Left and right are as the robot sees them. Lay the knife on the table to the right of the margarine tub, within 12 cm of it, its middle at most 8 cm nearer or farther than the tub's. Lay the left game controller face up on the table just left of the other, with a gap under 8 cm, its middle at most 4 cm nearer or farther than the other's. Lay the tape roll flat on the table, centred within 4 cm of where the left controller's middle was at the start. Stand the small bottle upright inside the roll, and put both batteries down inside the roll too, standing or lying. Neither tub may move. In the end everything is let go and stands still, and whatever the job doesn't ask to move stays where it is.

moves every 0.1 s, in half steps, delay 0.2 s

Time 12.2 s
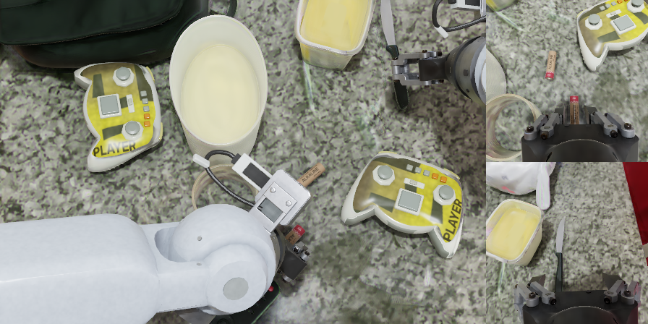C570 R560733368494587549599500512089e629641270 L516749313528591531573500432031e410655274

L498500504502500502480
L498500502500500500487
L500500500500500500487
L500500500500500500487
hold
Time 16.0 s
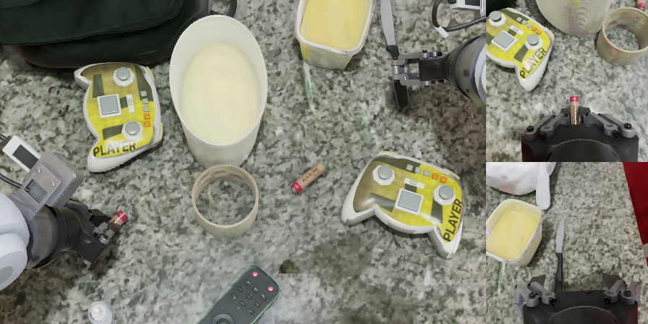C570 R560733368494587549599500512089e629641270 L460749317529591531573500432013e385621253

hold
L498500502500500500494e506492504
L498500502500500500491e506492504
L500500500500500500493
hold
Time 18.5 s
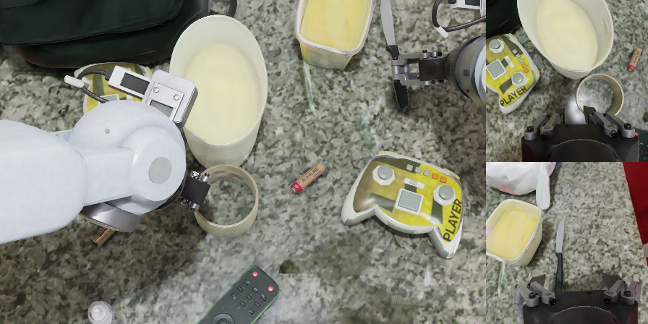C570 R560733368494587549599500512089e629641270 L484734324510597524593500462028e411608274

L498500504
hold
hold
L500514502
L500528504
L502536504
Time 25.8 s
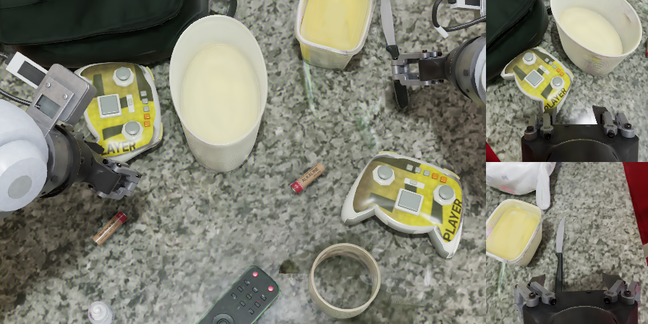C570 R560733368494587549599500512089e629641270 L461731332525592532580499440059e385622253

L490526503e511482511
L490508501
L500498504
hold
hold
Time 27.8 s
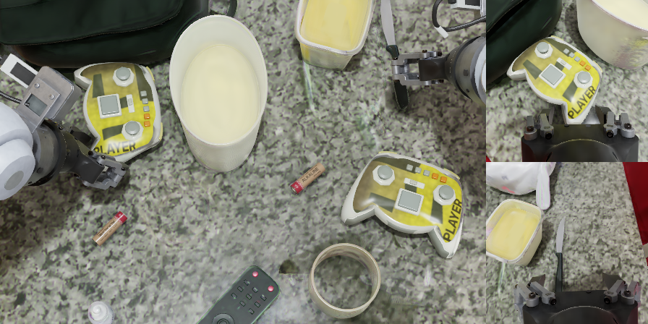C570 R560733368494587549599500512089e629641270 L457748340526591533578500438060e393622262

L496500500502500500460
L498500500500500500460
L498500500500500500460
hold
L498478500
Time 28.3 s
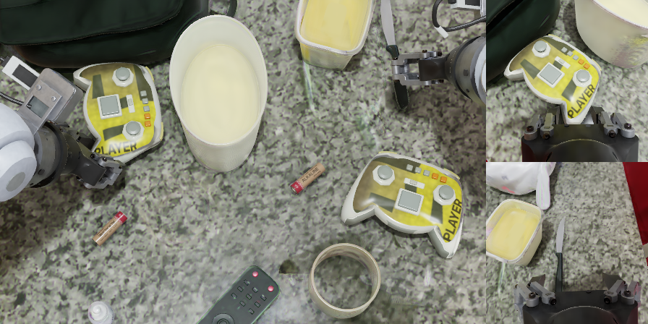C570 R560733368494587549599500512089e629641270 L457748340526591533578500437048e394619263

L498458498
L492432479
L487420459500504500490
L483434440498522504490e482430452
L486450433497538506490e497426462
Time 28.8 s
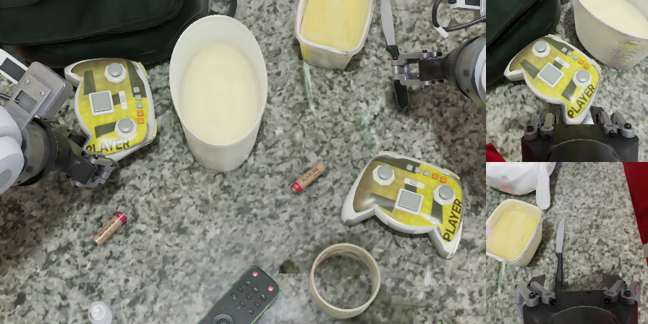C570 R560733368494587549599500512089e629641270 L455739337525591532578501437048e392614259

L474470409495550508490
L467478389495560508490
L471490375494562505490
L479494374494564503490
L532498412496564502490
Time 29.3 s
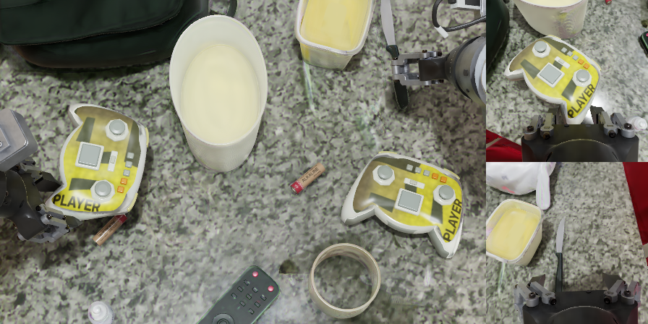C570 R560733368494587549599500512089e629641270 L449730314530594517544502410048e388600248

L583498451496564498490
L612502504497568494490e558512591
L611508540497566492490e571534608
L595518562499556490490
L579526561501550490490
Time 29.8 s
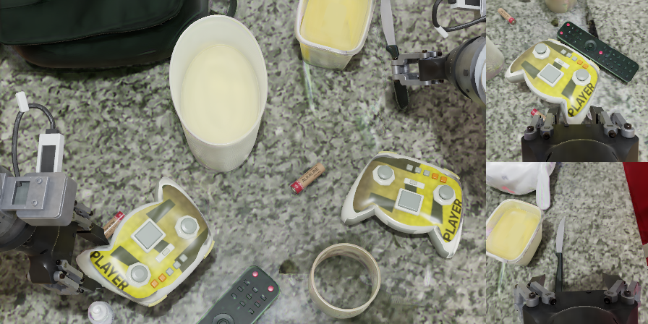C570 R560733368494587549599500512089e629641270 L464729300535593493485498401047e395597254

L555540559501530494490
L545546558500514496490
L528544545e529556539
L519538536e520548528
L510520519
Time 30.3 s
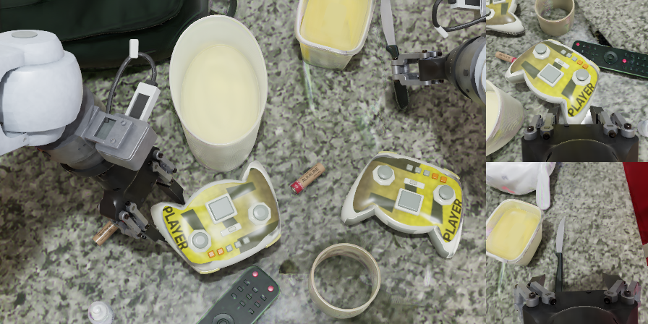C570 R560733368494587549599500512089e629641270 L481737314537591482455501411047e411607273

L506506504
hold
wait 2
L502514500
L500528502
L500532500
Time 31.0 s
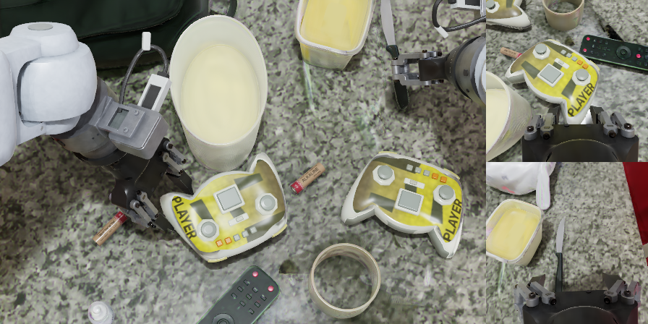C570 R560733368494587549599500512089e629641270 L483741318537591482455501411047e413613276

L498530500
L500520500
L498516498
L498508498500500500514
L498506498500500500511
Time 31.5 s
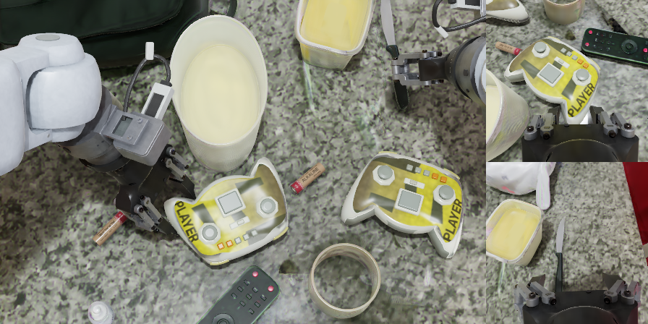C570 R560733368494587549599500512089e629641270 L483747318538591482455501411047e414617278

L496504500500500502509
L496504500
L496504498e494508497
L496504498e492508497
hold
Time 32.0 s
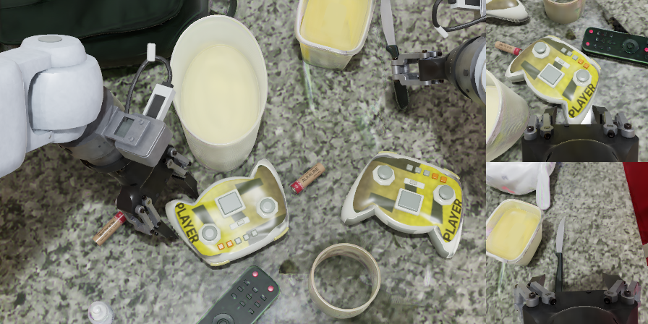C570 R560733368494587549599500512089e629641270 L483748318537591482455501411056e414617278

hold
hold
L490482503
L483462507
L476434518502502500500
L476418520504506500500
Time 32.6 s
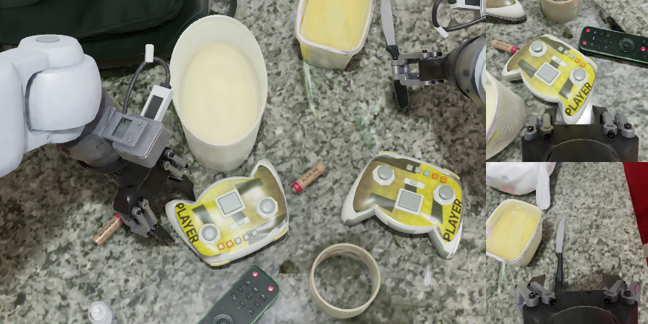C570 R560733368494587549599500512089e629641270 L481746318537591481455500411056e413617277

L518428496516520505494
L561446469523532512494e517446493
L604470435521542516489e547460512
L621486428521544516492
L625494422521548518488
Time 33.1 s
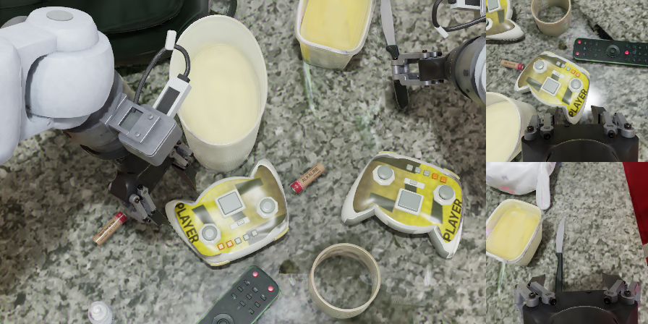C570 R560733368494587549599500512089e629641270 L485732316527595486441505419051e415605275

L619496426518548520491
L610502433516544519489e593520538
L599506440514540519493e583544535
L581512449505528510494
L557514467503520506500
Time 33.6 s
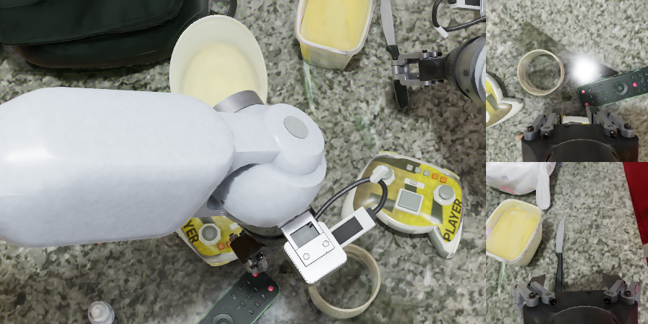C570 R560733368494587549599500512089e629641270 L513731300505600497414503449035e437602282

L523510494504508504500e503550514
L515504491e493530507
L506498501
L502498504
hold
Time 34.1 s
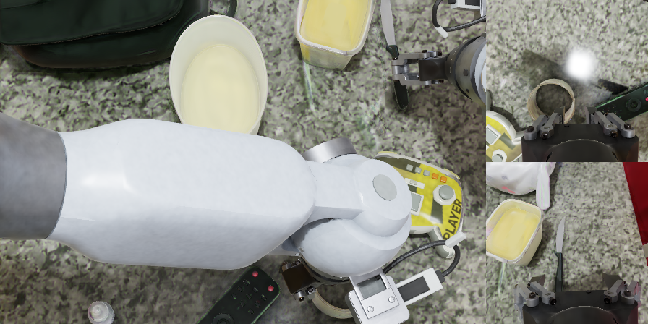C570 R560733368494587549599500512089e629641270 L522734293500600499408499460031e445611287

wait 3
L500514500
L498528500
L498536498e483560511
L500536498e479570510
L505532492
L502524498
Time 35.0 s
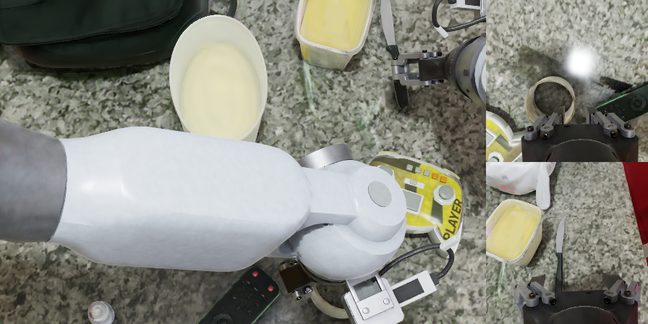C570 R560733368494587549599500512089e629641270 L522739294500600500408500460031e444617288

L500516502e486540501
L500510498e482546500
L504506494498498498469
L504502498498500498469
L502500500500500500480
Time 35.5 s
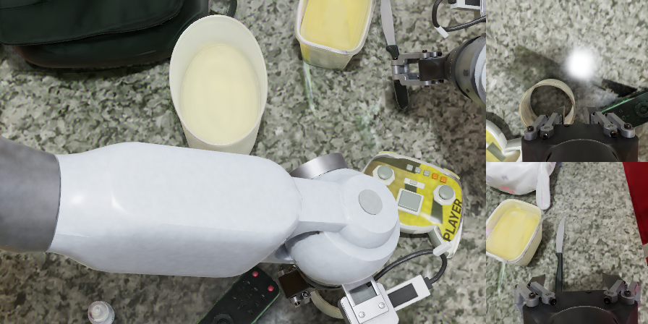C570 R560733368494587549599500512089e629641270 L522743294500600499408500460026e441627289

Le494516499
Le494516499
hold
hold
hold
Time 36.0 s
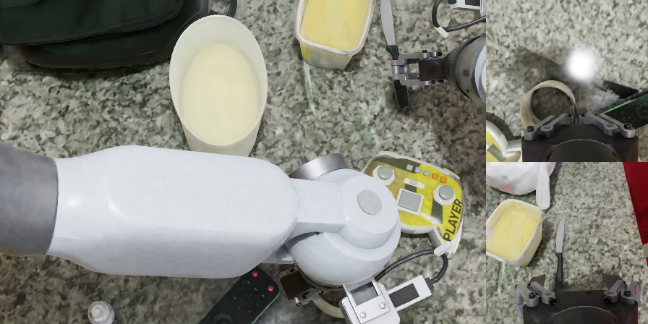C570 R560733368494587549599500512089e629641270 L522744294500600499408500460004e440630288

hold
L498478502
L498456500
L492422503500496500496e469478491
L484400505500492500496e457468488
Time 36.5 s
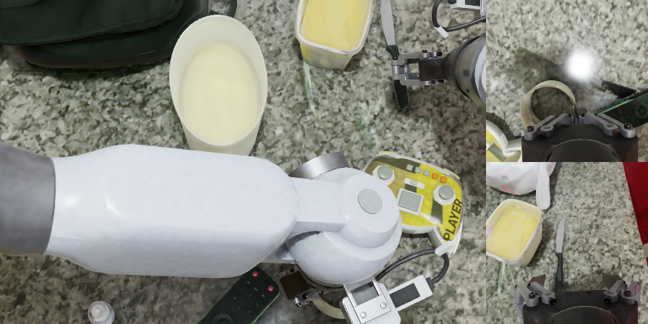C570 R560733368494587549599500512089e629641270 L522741294500600499408499460004e438629288

L439424515502492498496
L390456521502492498496
L362484520500490500496
L364496518500492500496
L367500527500492500496
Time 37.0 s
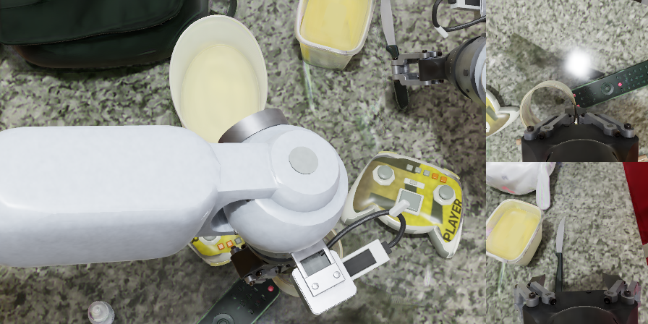C570 R560733368494587549599500512089e629641270 L506725297501600499411500454004e421621282

L368500539500490500496
L380500566500490500496
L390500585500490500496
L408498609502488502496
L419498620502488502496
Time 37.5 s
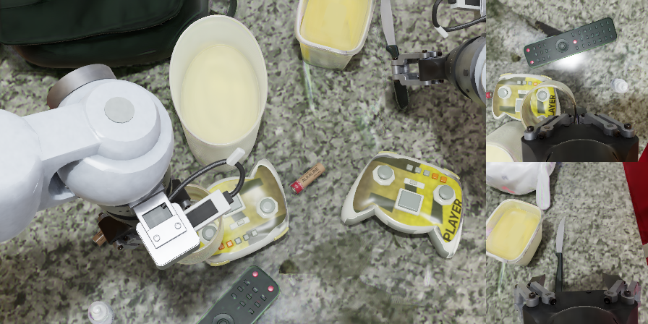C570 R560733368494587549599500512089e629641270 L474725307501600498415500448004e399620268

L429506626502490500496
L431514625500488500496
L445540606500488502496
L454562586500490502496
L472566544498494500496
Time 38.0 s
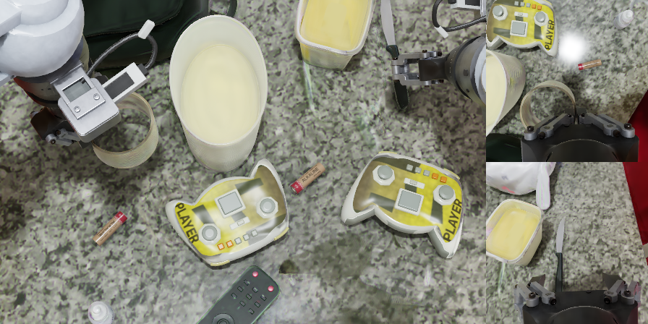C570 R560733368494587549599500512089e629641270 L455726337501600499419500441004e400622269

L485556517
L496532502
L500514498
hold
hold
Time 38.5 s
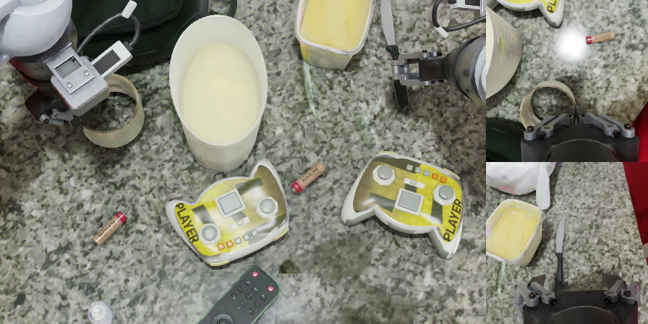C570 R560733368494587549599500512089e629641270 L451738345501600499422500438004e405629274

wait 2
L502512498
L500522498
L498526498
L498524498
L500516498
L498510498
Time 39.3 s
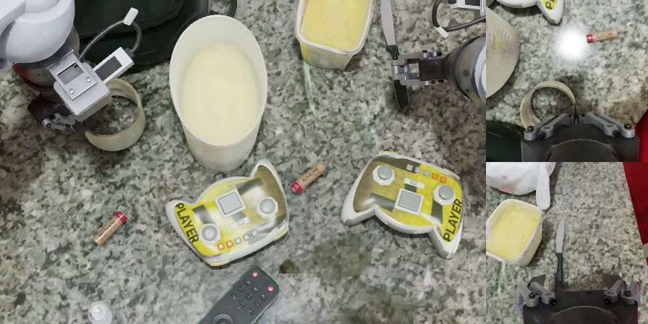C570 R560733368494587549599500512089e629641270 L451741345501600499422500438004e405631274

L498504500500498500518
L498504500500498500518
L500502500500498500515
L500502500500500502505
hold
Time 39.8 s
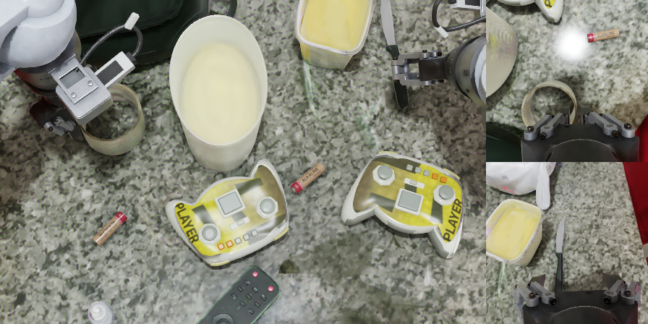C570 R560733368494587549599500512089e629641270 L451743345501600499422500438018e406632274

hold
L496500500
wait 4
L500478500
L500456500
L506434501502512496500
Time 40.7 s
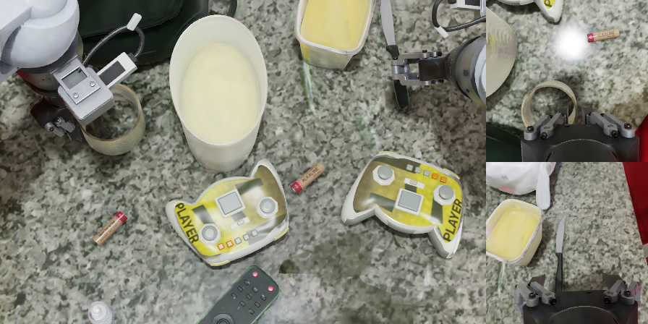C570 R560733368494587549599500512089e629641270 L450743345500600498422499438021e406631274

L510428497504524496500
L548450460506542495500
L587476425506558495500
L611494403506566495500
L615496403506568495500e491506493
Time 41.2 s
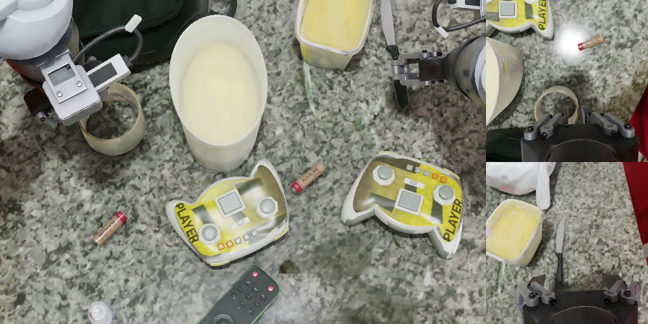C570 R560733368494587549599500512089e629641270 L456730340502600502410502456021e402625271

L623498420506568495505e511514511
L638500438508568495505
L643500472510568497505
L644500500508566497500
L634504528510562497500
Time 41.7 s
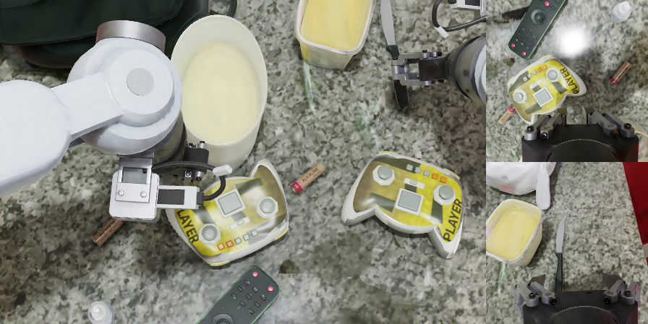C570 R560733368494587549599500512089e629641270 L486730323507599507402506516025e406625274

L625508541512560499500
L603530537510552501500e627434541
L575542541512548505500e618450530
L532552527510534505500
L509550511506524503500
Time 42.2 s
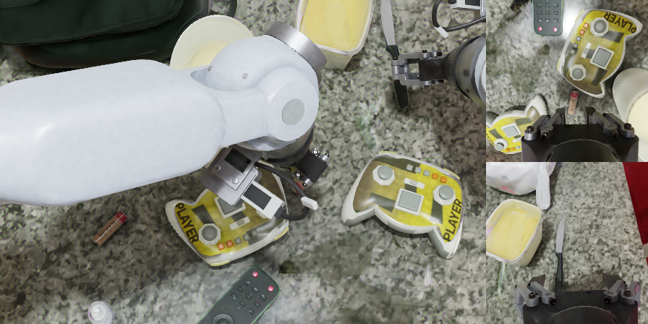C570 R560733368494587549599500512089e629641270 L518734329515598511425504566026e431621285

L502532498502512500500e514504503
L504512494e514492501
hold
hold
hold
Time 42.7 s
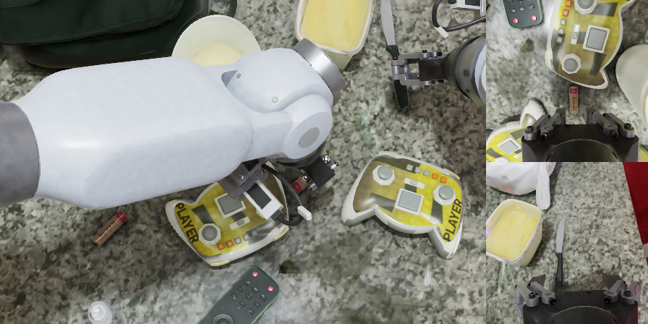C570 R560733368494587549599500512089e629641270 L521742332515598513436499577026e439621288

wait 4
L502516500
L504532502
L504540502
L504536502e522512506
L502526502e520502504
L498516502
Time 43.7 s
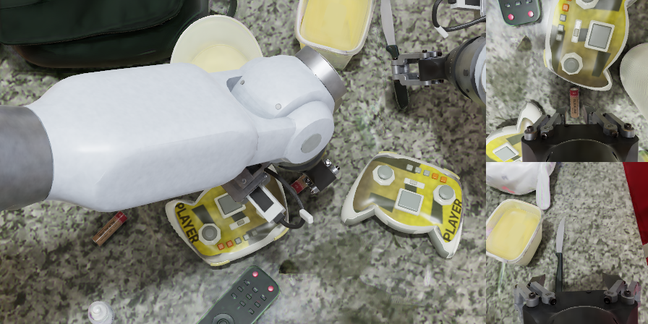C570 R560733368494587549599500512089e629641270 L522747332515598513436500577026e441624288

L497506506500498500473
L500504502500500500473
L500504498500500500483
L500504498500500500487
L498504498498500500487
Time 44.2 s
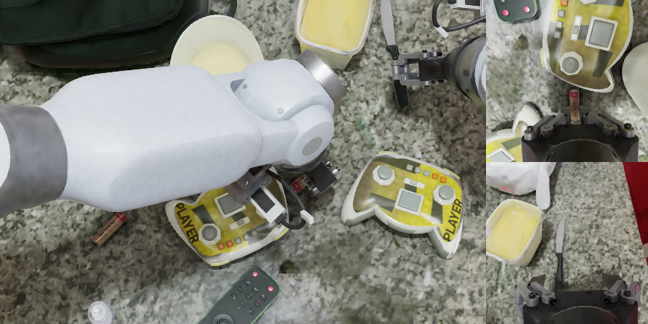C570 R560733368494587549599500512089e629641270 L522749333515598513436499577013e443624289

L498504498498500500487
L498504498
L498504498
L498504498
L498504498
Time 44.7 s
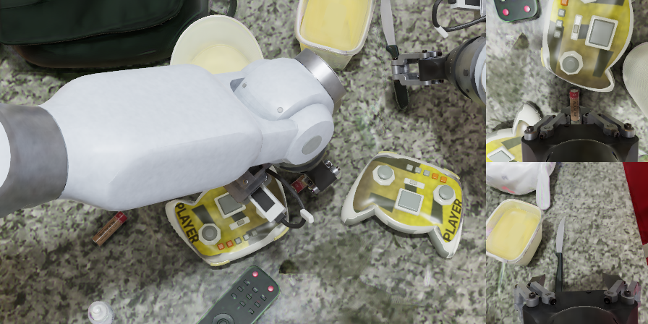C570 R560733368494587549599500512089e629641270 L523749333515598513436500577013e443623289

L498484498
L498464498
L498422502502504500490
L496394506502508500490
L457406482502512500490
L415432461502512500490e429412460
L387468440498512500490e418422451
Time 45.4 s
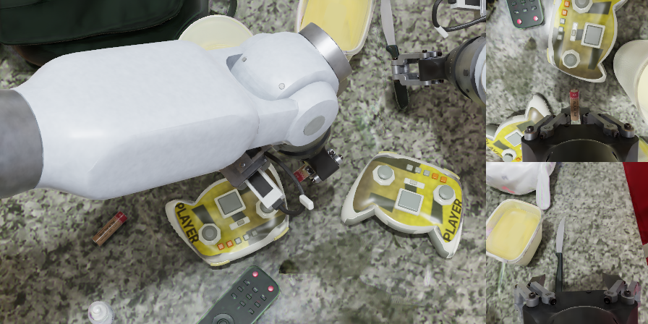C570 R560733368494587549599500512089e629641270 L521735331515598512439500579013e439614286

L379486439500514502490
L369500455500512502490
L372498471500512500490
L376498513500510500490e458458456
L381498548498510500490e488460473
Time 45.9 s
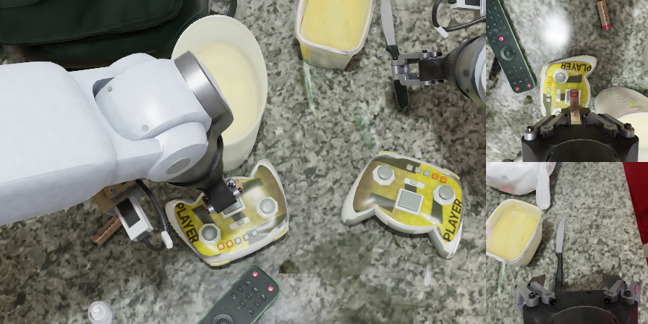C570 R560733368494587549599500512089e629641270 L492728320516598511450499586013e419600275

L386500589502510502490
L397504606502508502490
L423514606
L441524601502500502490
L465526575
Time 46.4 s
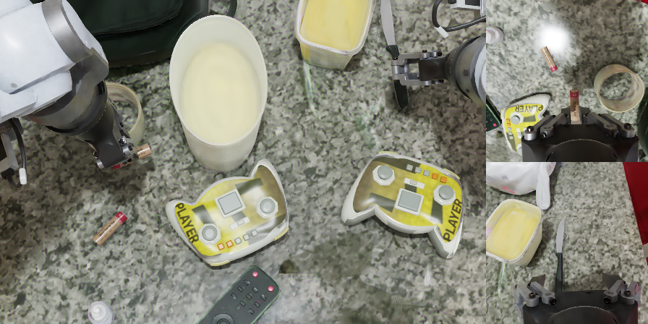C570 R560733368494587549599500512089e629641270 L466729335518598507459501591013e414597271

L477522556
L492512527
L497504512
L500500502
hold
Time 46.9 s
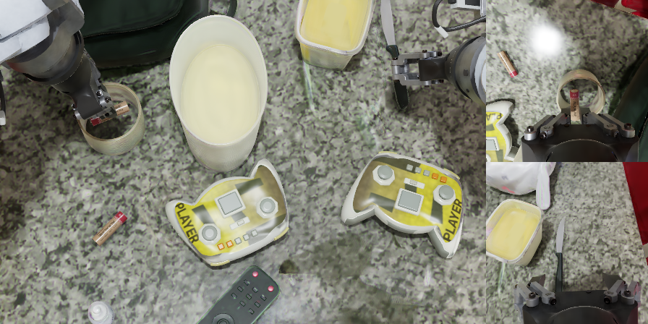C570 R560733368494587549599500512089e629641270 L460734349517598508459500591013e419605277

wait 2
L504516502
L508532503
L508544501
L504546502
L500542502e491538507
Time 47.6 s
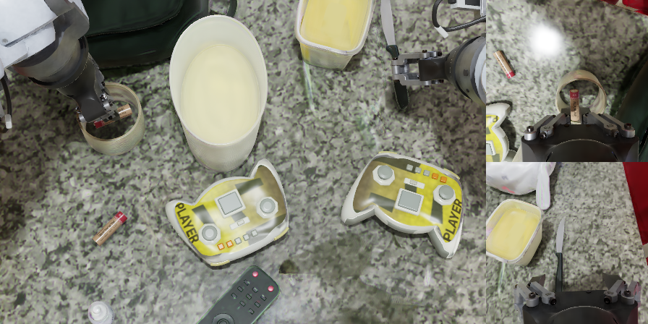C570 R560733368494587549599500512089e629641270 L461738349517598508459500591013e420608278

L500536502e490536503
L500528502
L498522502
L498514504
L500510504
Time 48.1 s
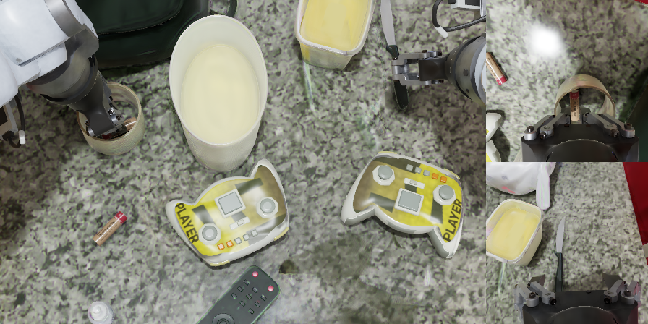C570 R560733368494587549599500512089e629641270 L461748349517598508459500591013e419615280

L502504504502500500514
L500504500
L500504498e490508497
L500500500500500498494e490508497
L500500500500500498491
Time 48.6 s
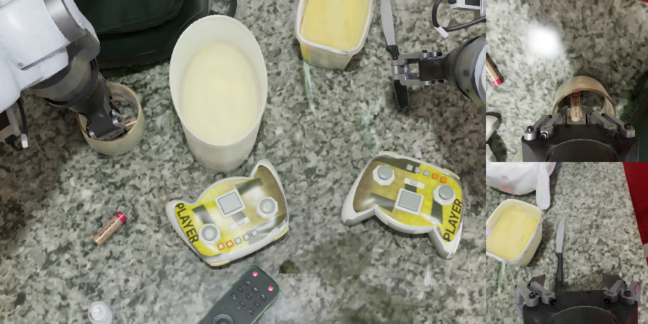C570 R560733368494587549599500512089e629641270 L461750349517598508460499591024e419617281

L498500500500500500493
hold
hold
hold
hold
